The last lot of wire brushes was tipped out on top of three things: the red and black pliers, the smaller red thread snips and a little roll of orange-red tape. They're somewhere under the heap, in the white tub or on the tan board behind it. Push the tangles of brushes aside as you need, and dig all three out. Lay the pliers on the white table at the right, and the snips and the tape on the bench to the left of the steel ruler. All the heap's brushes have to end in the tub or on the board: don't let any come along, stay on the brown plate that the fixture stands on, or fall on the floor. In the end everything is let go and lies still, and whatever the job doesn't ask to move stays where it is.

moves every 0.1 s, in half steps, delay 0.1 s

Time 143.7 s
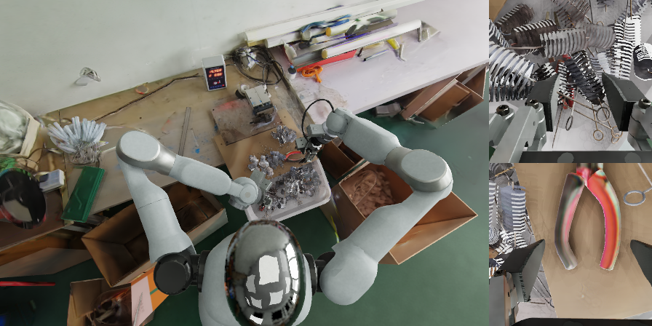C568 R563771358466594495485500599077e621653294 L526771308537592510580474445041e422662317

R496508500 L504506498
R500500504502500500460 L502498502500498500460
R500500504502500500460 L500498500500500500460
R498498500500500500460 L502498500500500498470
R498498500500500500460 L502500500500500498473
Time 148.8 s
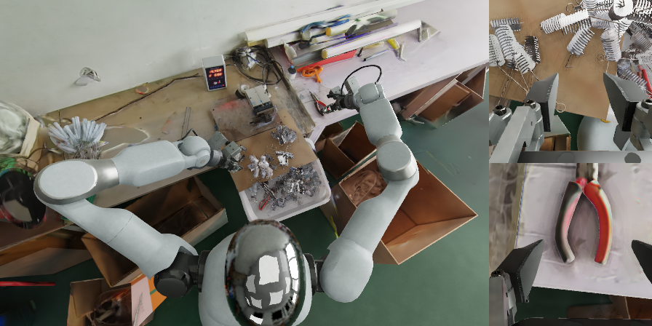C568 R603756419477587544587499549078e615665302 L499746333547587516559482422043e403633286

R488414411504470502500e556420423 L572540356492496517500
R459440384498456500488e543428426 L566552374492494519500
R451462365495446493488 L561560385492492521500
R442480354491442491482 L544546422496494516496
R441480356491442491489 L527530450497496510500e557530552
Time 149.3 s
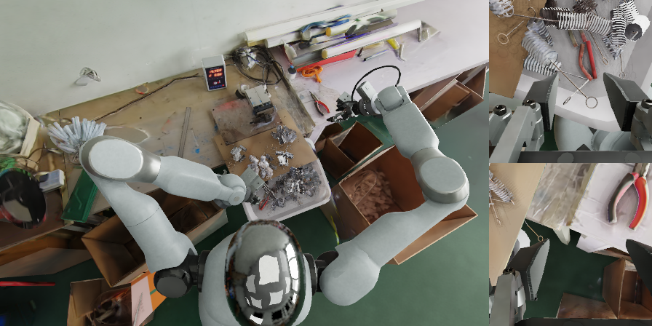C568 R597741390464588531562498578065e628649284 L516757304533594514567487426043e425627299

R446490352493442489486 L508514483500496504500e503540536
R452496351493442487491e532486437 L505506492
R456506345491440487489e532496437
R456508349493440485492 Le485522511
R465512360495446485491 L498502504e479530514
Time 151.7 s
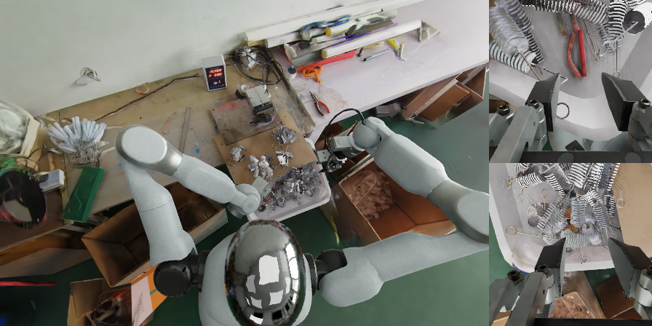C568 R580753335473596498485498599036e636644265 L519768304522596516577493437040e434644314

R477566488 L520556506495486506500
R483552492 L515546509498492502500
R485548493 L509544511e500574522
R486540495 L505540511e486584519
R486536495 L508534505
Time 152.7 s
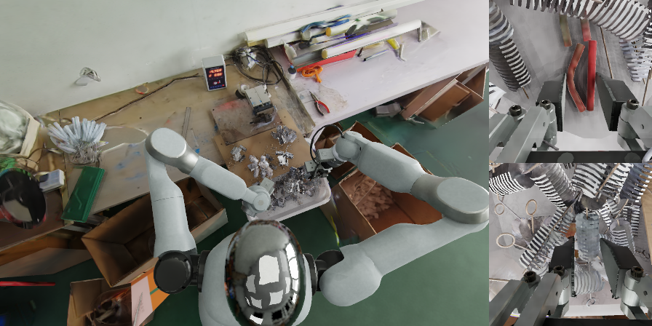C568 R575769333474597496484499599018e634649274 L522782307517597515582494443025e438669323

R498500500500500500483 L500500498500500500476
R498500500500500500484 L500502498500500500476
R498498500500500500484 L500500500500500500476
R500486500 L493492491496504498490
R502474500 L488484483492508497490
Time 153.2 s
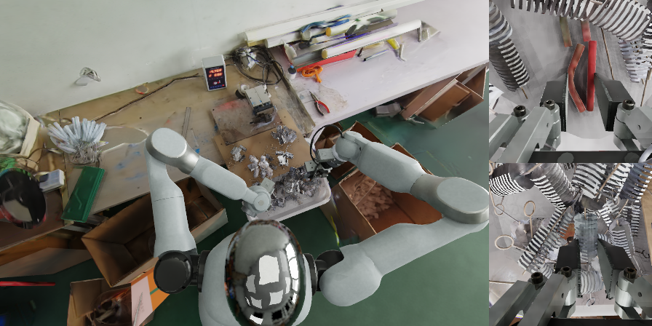C568 R575768333474597496484500599017e634648273 L522782306518597514581493442025e435669322

R504456504 L482468476491514493490e431508481
R504442504 L481456472491518489490e414508474
R501430512 L482438480499518488490
R498424520 L485422493507518487490
R500440522e503494490 L489404507511518487490
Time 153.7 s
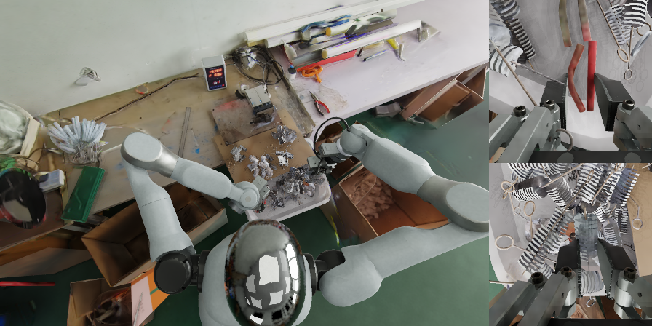C568 R575754334474596495483500599017e635645270 L517769302528596508571485431025e419665316

R500458520e503500494 L487398513513516489490
R501480510 L493420513513512491490
R501492506 L495448506509508495490
R502498504 L498476502
R502498502 L502490502
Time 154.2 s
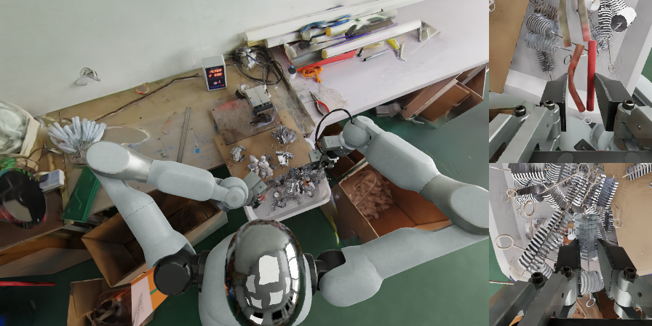C568 R575749336474597496483500599017e635644269 L515752304534593513563487424025e408657308

R504498502 Le504490498
R504498502
R502500502
hold
hold
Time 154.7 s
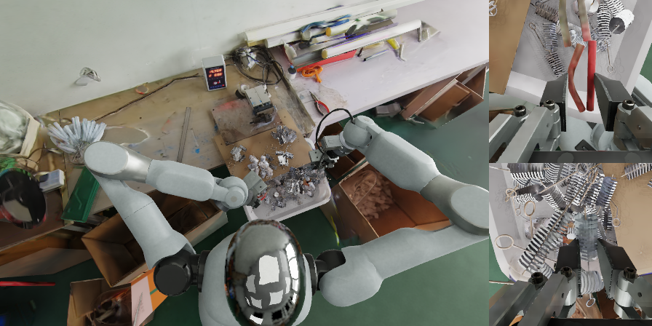C568 R575749336474597496484499599017e634644271 L515752304534593512563487424025e405656305

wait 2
R495500516 L491496515502500498490
R489502529 L481492528504500496490
R474502564 L456484562507498493490
R463502589 L438478586509498489490e406506413
R460504605 L416480606511496489490e402506394
R460508609 L403482607513496491490
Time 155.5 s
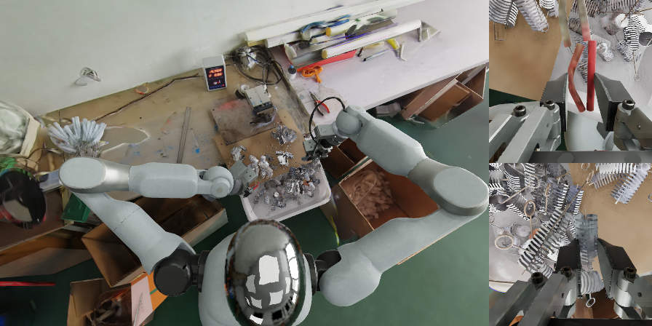C568 R568750352474596496484500599017e626644282 L504748320541589519562488422025e391658292

R468522585e451528574 L394488604511494495490
R478534564e465534555 L390492598508494497490e456486411
R486546537 L380498595508492501490
R490550525 L373502592508490503490
R493546511 L370510582506490505490
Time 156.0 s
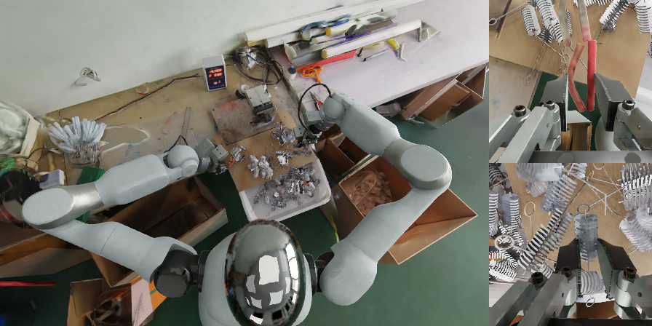C568 R563758366474597497484499599017e617649296 L476746344542586528564493424025e378659271

R495540508 L368512578505490507490
R496520504500498500523 L365514572503490506490
R498506502500498500523 L361516567501488506490
R498502500500498500520 L358520561499488506490e500484482
R498502498500498500507 L356520555497488506490e507472493
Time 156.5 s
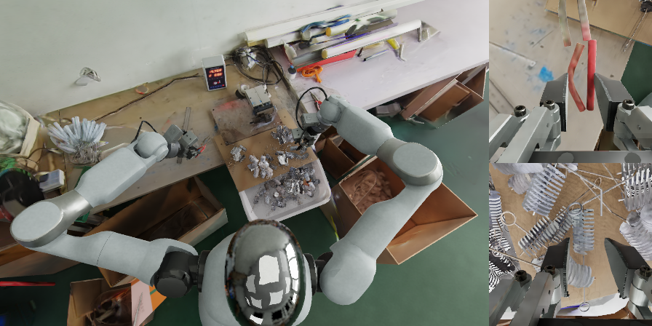C568 R563763367474596497484499599038e615652298 L444750361536587533570498428025e375659262

R502488498 L349522548495488510490
R504472500 L349524542495488510490
R519444492 L356524539493490507490
R532426483 L360526535493490507490e521468534
R545436450500502500506 L391534526493490507490e526468543
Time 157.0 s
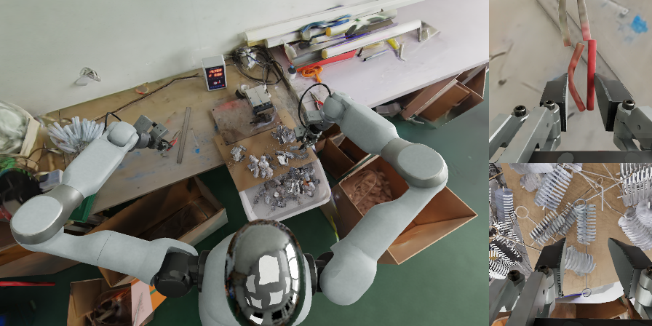C568 R566753366474597496484499599039e620649293 L409756371528591531575499434025e377656265

R552458423500502500506 L422546515493492507490
R559482391498502500510e582504395 L463556505493498505490
R558492381500502500508e585518384 L486560499494498503490
R549496384500500502510 L498544500496500504490e519494536
R542494394498500502506 L498532500e519490532
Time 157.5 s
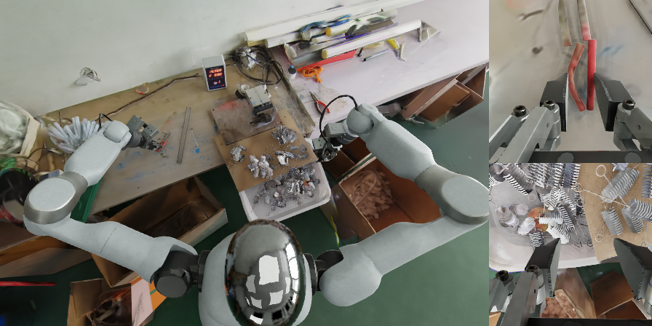C568 R582748343475597498487499599052e635648272 L400768373523593527577499436025e381653273

R529498424498500502505 L496514500
R517498451 L494508495
R506498478 L498502498498500500520
R499500492 L498500498498500500520e509488509
L496484496500502500520e506482497
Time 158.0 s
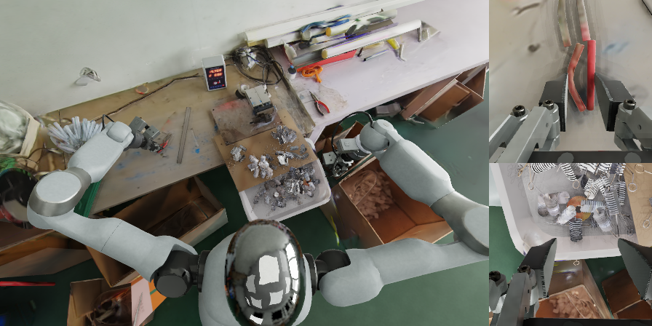C568 R587747332474596497487500599056e642652258 L400770373523594527577499436038e382651275

Re494482499 L491468491502504500509
Re492478501 L491434485505506494509
L488408477507508493507
L487420485507506495507
L493446489504506496500
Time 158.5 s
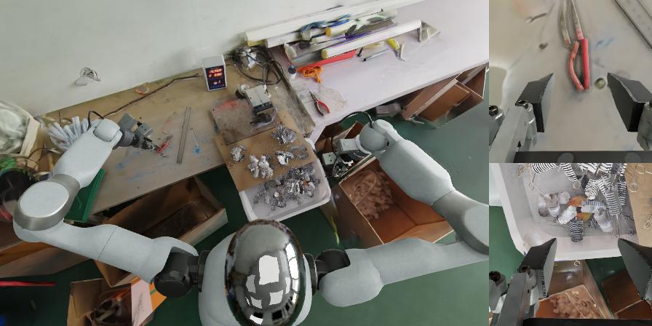C568 R586747332474596497487500599056e641650258 L397753370527592530573501432052e381647267

L497480490
L500494496
L502502496e506490503
L500502496e506492505
hold
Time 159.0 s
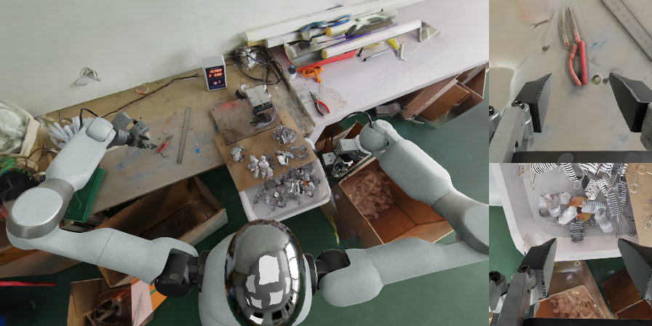C568 R586747332474596497487500599056e641650258 L397751369528591530572500431054e381645264

hold
hold
R498506500500514500500
R496512500498526502500
R490522497494542503500
R488530497494556503500
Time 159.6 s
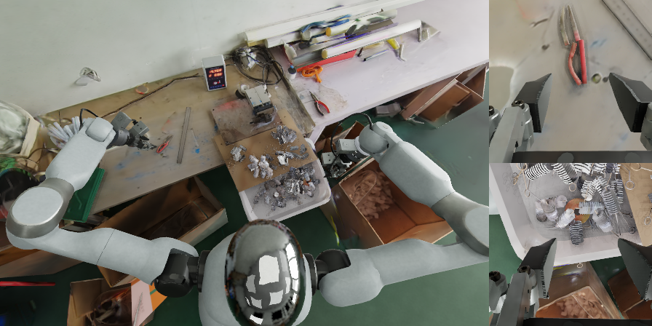C568 R585749332473596501505501600056e642651257 L397751369528591530572500431054e381645264

R487534493492562503500
R487534491491560505500
R486534495492560503500
R486534495492560503500e467416513
R497542490490558497495
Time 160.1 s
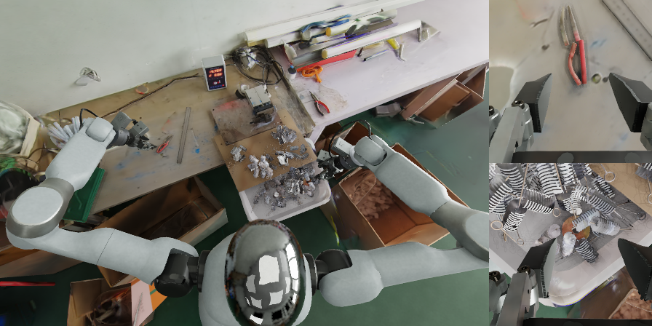C568 R579757333471595510557509581056e642651256 L397751369528591530572500431054e381645264

R499550488488556497495
R493554485486540495500e467466547
R495556489489524491500e464472563
R495554493491514491500
R493554491491508493500
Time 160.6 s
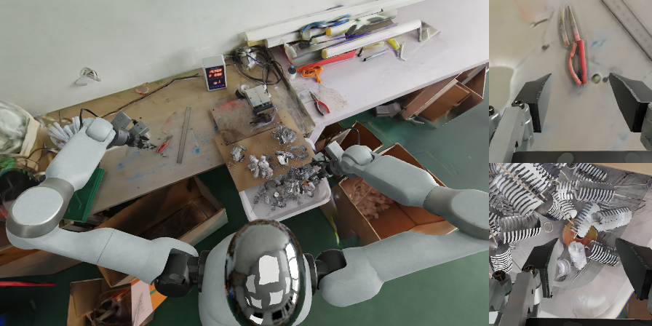C568 R577769331479597511581511557052e633639267 L397751369528591530572500431054e381645264

R494544497492504497500e460484559
R498538500496502498500e455476554
R506536499
R503538494496502498500
R498534496e466492541
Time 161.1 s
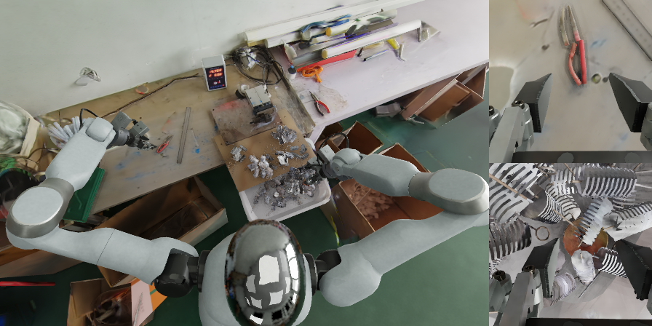C568 R576779330481598507583512555052e625637278 L397751369528591530572500431054e381645264

R498528502e458484544
R506518499
R506508499
R502502500500500498460
R502500502500500500460
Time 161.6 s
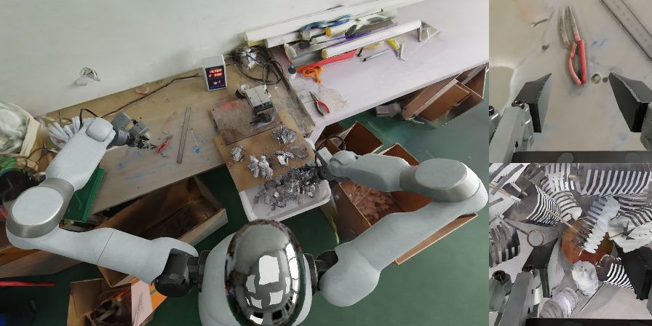C568 R575782330482598507583511555045e621636283 L397751369528591530572500431054e381645264

R500500500500500500460
R502500500500500500460
R502500502500500500460
R502486500
R504472498504500502490
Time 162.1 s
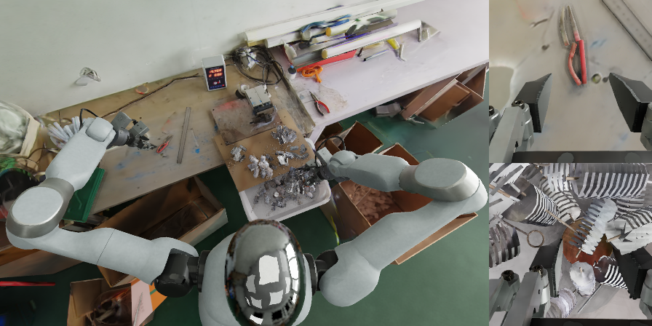C568 R575782330482598507583511555045e621635282 L397751369528591530572500431054e381645264

R504456498506500505490
R503452492506500505490e491456463
R504438498508492503490e486448456
R506430499510486503490
R504412504516478505490
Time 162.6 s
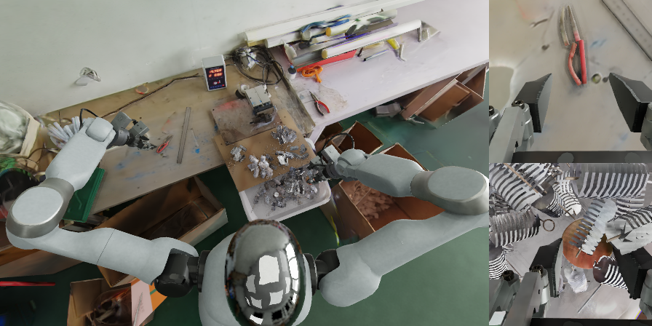C568 R577768330478597512579510560045e621627272 L397751369528591530572500431054e381645264

R501400506518470506490
R499416508514476505490
R501442506510486503490
R502474502504494502490
R498492500
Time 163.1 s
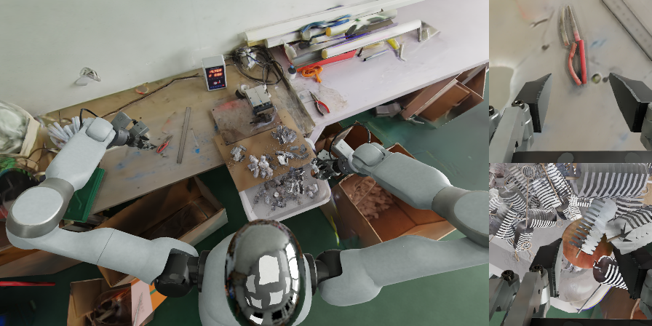C568 R577751331472594517568506573045e622621258 L397751369528591530572500431054e381645264

hold
hold
hold
R487498513502504500490
R473498526504506500490
R443494549506512501490
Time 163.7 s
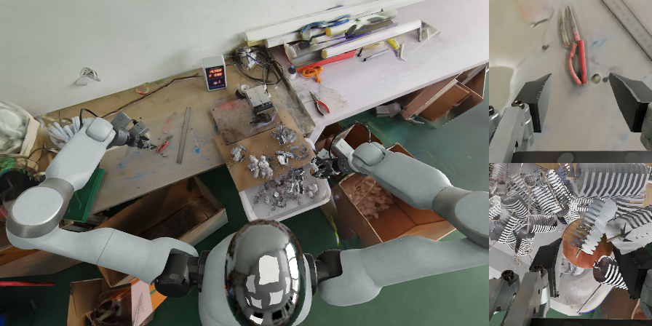C568 R575751334472594520570506572045e621620261 L397751369528591530572500431054e381645264

R419492567508520501490
R404492577510520501490
R402494577510520501490e438490579 Le507488507
R398500577508520501490e425492587 Le509488507
R396504575504520500490
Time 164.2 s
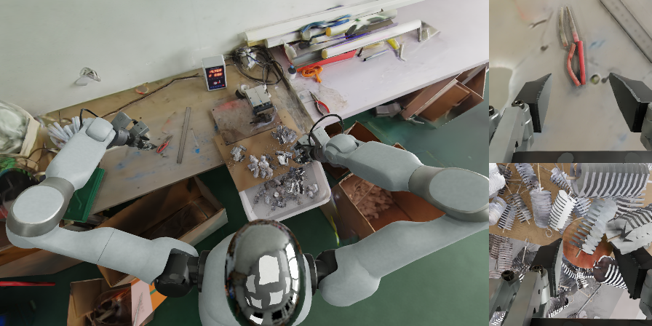C568 R553750353476592532583502556045e610621277 L397751368528591529572500431054e382644265

R393514570500520500490
R391518570500520498490
R391522566498520498490
R391524564496520500490e434552582
R421542547492516499490e469574573
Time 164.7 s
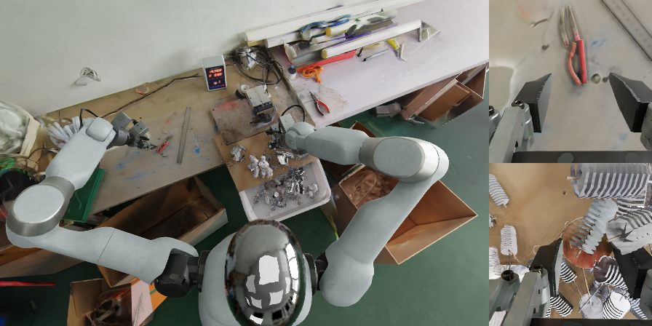C568 R527755369484593535593502538045e591626297 L397751368528591529572500431054e382643265

R443558527490510501490
R471564511490506499490 L518496498500500498500
R484560504490504499490e510572539 L537492495502502498500e506488497
R496546502494504499490e532570527 L582484488504506496500e505484486
R494532499 L614478481505510494500
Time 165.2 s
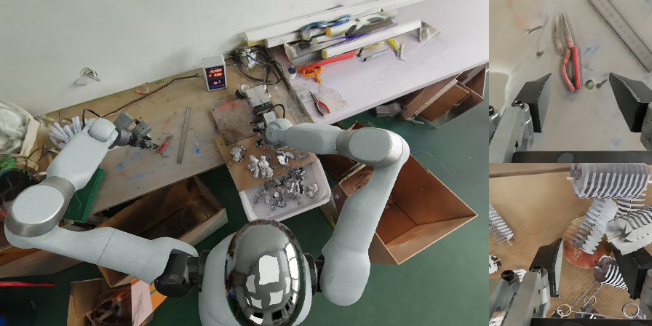C568 R520769373487595528595504531045e587640309 L403749368529590531572501430054e383642264

R494514499 L645476474505514492500
R498504502e516522504 L653474474505514492500
R498502500500500500522e522524504 L656476469505514492500
R498502498498500500522 L654478468505514494500
R498502496498498500519 L656482467503514494500
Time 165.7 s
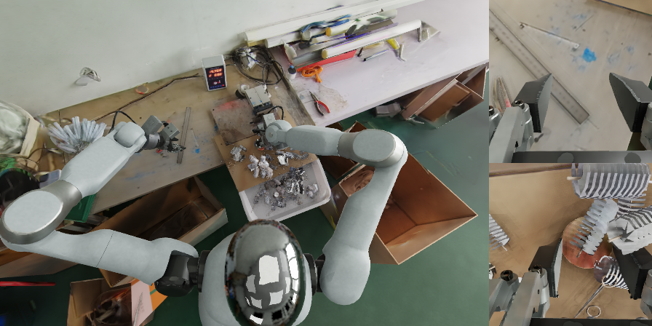C568 R520771373487595528595504531059e592646310 L439743363538587533565501424054e385637264

R498498500500500500507 L654486466503514494500
R503482494 L644490465502512496500e542466542
R503466488e527498487 L636490467502512498500e552460547
R505450484500498500500e538490480 L597494473500510500500
R504442482502496502500 L562498482500508500500
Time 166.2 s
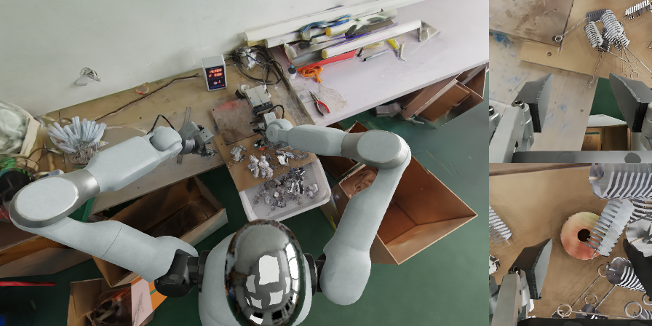C568 R521765372487595528595504531065e595644308 L473739356543585531557501418054e393631271

R506420480508492501500 L527500493
R508404477514490499500 L513500495
R506418480512490499500 Le514486503
R502442482508492501500e531480467 Le518482502
R501474490e520496484
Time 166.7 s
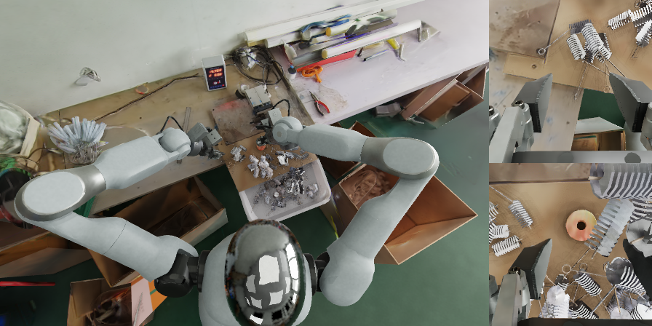C568 R523747368485592535593501537065e602637300 L476739355543585531556501417054e396629274

R499490494
R500500496
hold
hold
hold
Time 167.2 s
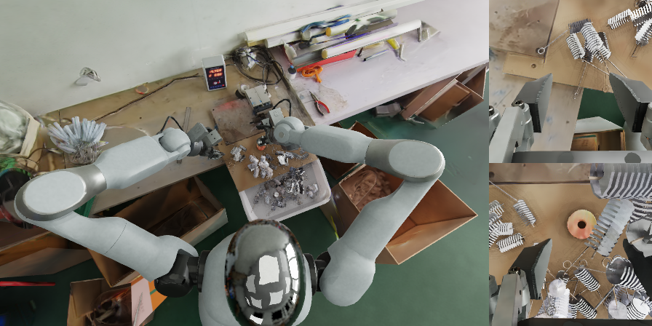C568 R523746367484592536593501538065e605636298 L476739355543585530556501417054e397628274

hold
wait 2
R515500493500496500500
R527500487502494502500
R563502470502490504493
R591504454502484504493
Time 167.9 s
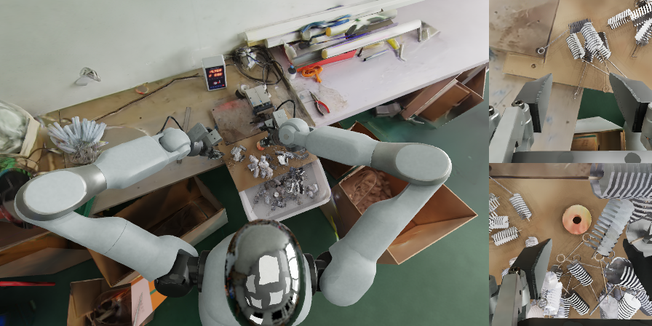C568 R528745365481591536590501543064e613638292 L476739355543585530556501417054e399628275

R614508441499482506488e606518400 L515508507498500500500
R619512433497482506491e601526385 L531514515498500502500e537488538
R619528429494488503490 L565530532495500506500e571490577
R607540426490492503494 L592542545495500510500
R596552423484496500492e527490430 L612550551495500512500
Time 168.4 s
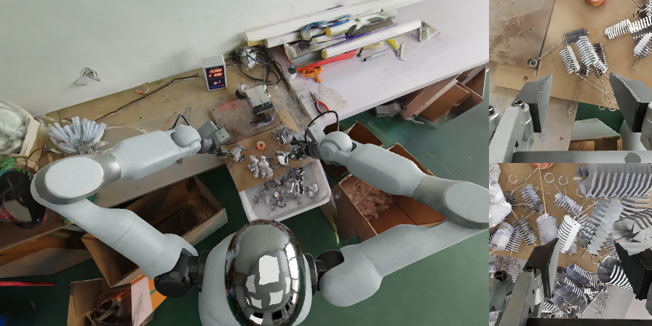C568 R558750349473591530583506555049e634644270 L489745360541587527556500417054e410627287

R594558423482500496494e509478449 L615552555493500511500
R583564430480504494493 L609554555493500509500
R570566436480504496500 L599554558497500508500
R544568460482504494500 L572548545499500506500
R526568480483504490500e457470568 L549542533
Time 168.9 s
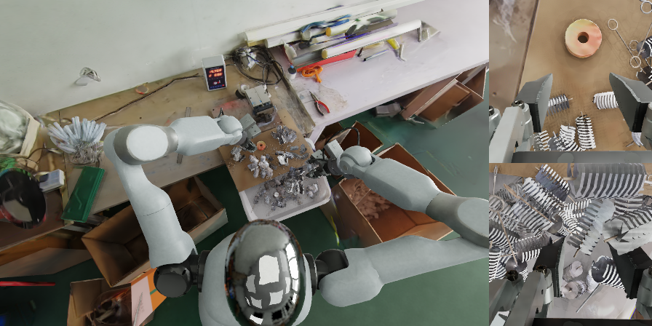C568 R576766333477596516584512553041e636643264 L515759371534592522555500417054e435634309

R507566493485502491500e439462593 L528542527500498502500e517550536
R506562497485502489500 L526546523e509556535
R506550499491502493500 L520542518
R502536504 L515536515
R500526504e458480540 L509518511
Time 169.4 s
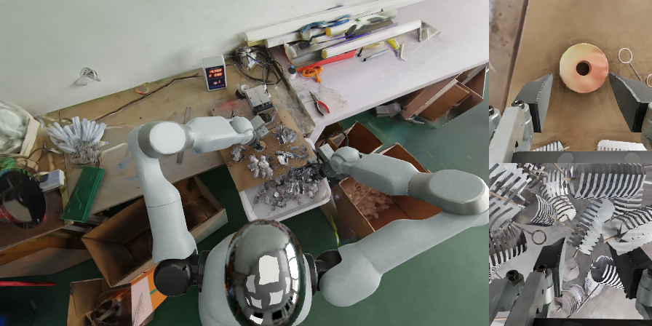C568 R576779331483598506585512551040e627640278 L520770375533592522556500417054e441644316

R500524502e447470545 L503506506e489518507
R512510503498500496509 L499498506500500500460e484514504
R514500505498502498510 L500500502500498500460
R511492509500500500519e471474511 L500498504500500500460
R511490509502500500514e463468513 L502500502500500500460
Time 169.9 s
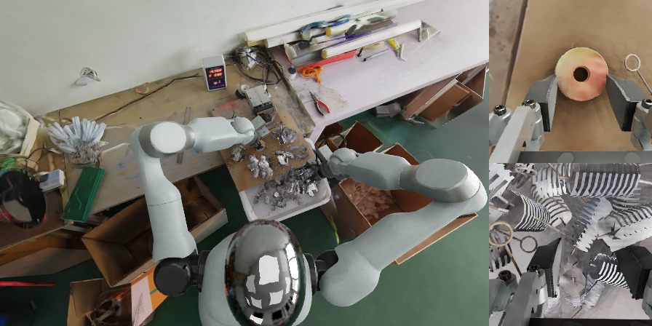C568 R576781332482598506585513551052e621636283 L521770375533592522556500417044e441647317

R517478512504498498509 L500500504500500500460
R513466509504498500500 L498500500500500500460
R509458509506496503500 L500486500
R508456505508496505500e495466467 L500470500
R508440503512488505500e499460452 L496438500502498498490e474470479
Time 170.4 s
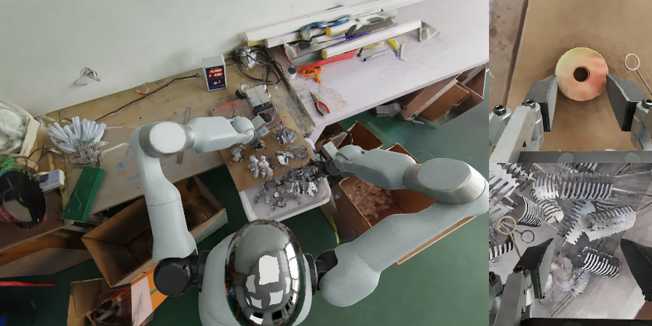C568 R578773334480598510584512553061e618628278 L520768376532592522556500417044e438645315

R508426503514480505500 L490418495502498496490e463458468
R503412506517476508500 L477408492507496493490
R503404506519474508500 L469408487507496489490
R502424504515482507500 L471434485505498490490
R502452504512488505500e525502444 L485458487505498494490e483462466
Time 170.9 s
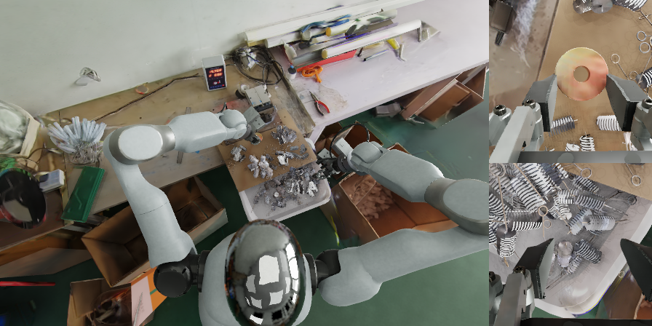C568 R580753334473594518571507570061e621621263 L514747375537589527559500419044e429636308

R502480500506494503500e523510470 L495482489e504474482
R498492500 L496494496
L498502498
hold
hold
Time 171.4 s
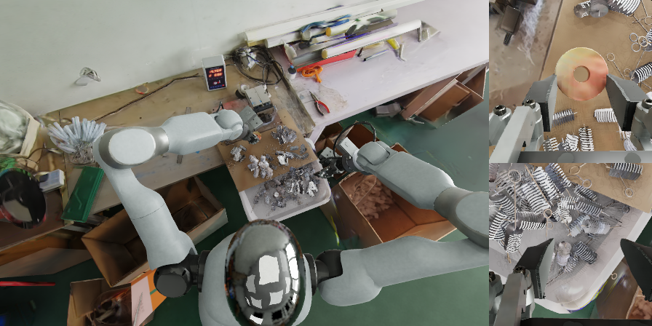C568 R580751334471594520569506572061e623621258 L513745373538588529559501420044e426632304

hold
L482502504
L463502509
L420504522
L389504530e451496469
L360506539500494498490e443498464
L355502544
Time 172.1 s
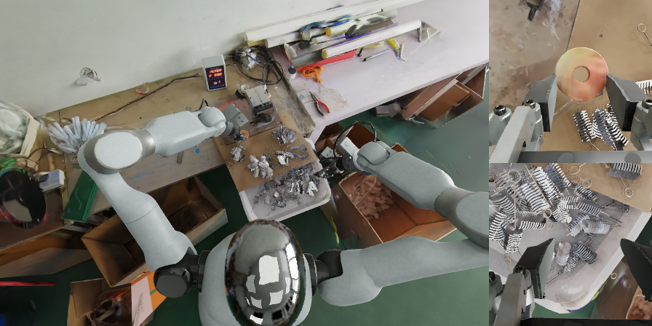C568 R580751334471594520569506572061e623621258 L493746378538588528559500419044e417633299

L351506546
L353504546502496500490
L351508548
L352510552
L352516554500494502490
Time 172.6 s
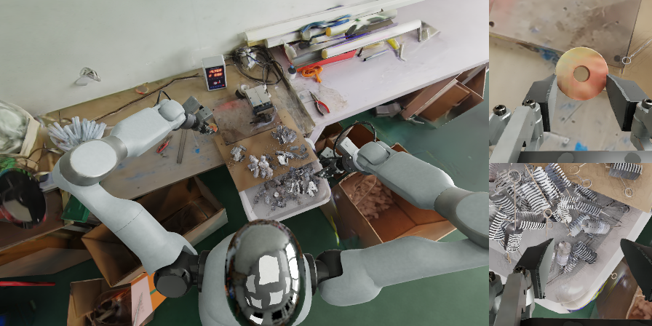C568 R580751334471594520569506572061e623621258 L456749388539588528560500420044e405638294

L350518556500494502490
L352522560
L349526562500496504490e485562527
L351526562499496506490e493570535
L359522563500496504490
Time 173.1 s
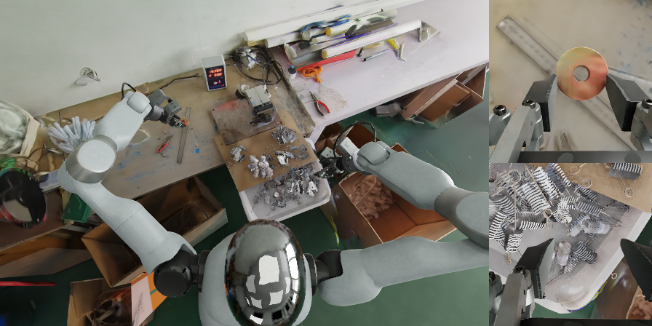C568 R580751334471594520569506572061e623621258 L422756400537589527561499421044e401650298

L389530552499498506490
L418538540499498506490
L462548522499498506490
L481554512499498506490
L500544504
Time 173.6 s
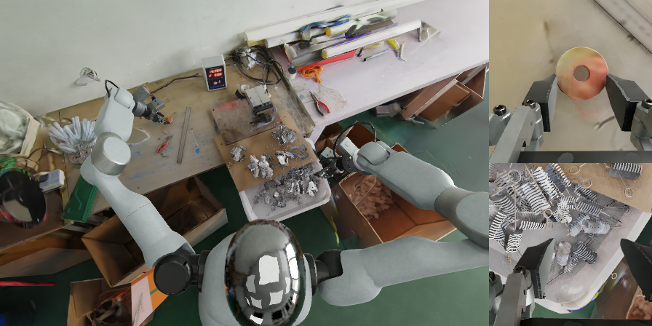C568 R580751334471594520569506572061e623621258 L405767407532591525562500421044e403663306

L500532504
L499512506
L502502504
L502496504502500500522
L502496504500500500522
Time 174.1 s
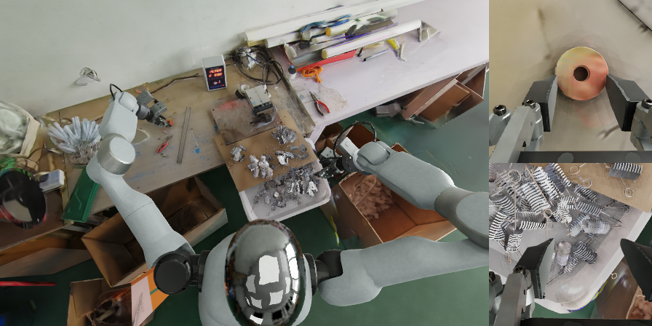C568 R580751334471594520569506572061e623621258 L405771407532591525562500421044e404666307

L494482497500500500520
L489466493500500500507
L477438484502498498505
L474422477502498496500
L470406475505500492511
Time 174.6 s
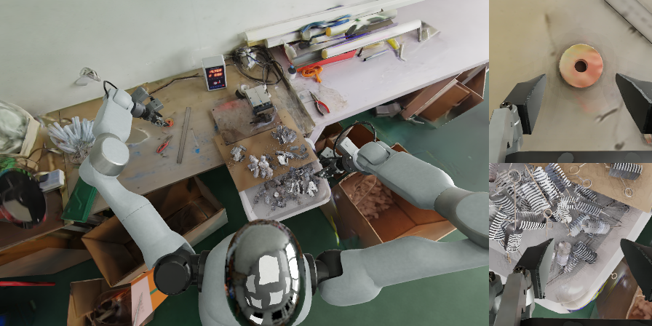C568 R580751334471594520569506572061e623621258 L401760405533591526562500422066e401660303

L472398473507500491509e454460439
L476422480507500493509e461474448
L491446489507500493505
L501478492
L498492496
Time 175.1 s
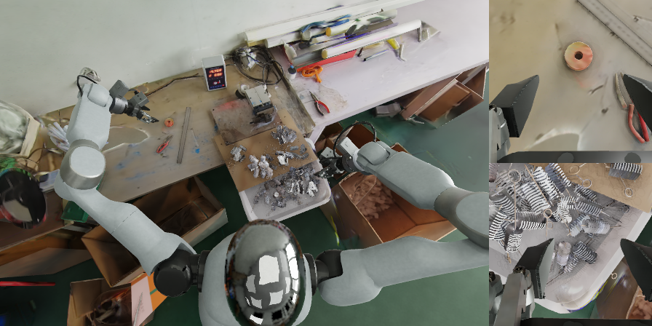C568 R580751334471594520569506572061e623621258 L396743401538587531562501422078e394653293

hold
hold
hold
hold
hold
